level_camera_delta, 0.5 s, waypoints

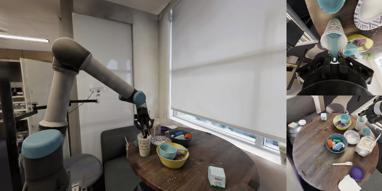R 15 277 636, 16 73 -67, 97 1 24, 20. Camera 430, 0 9 100, 100 1 0

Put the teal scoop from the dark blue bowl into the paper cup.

R500510499498500501480
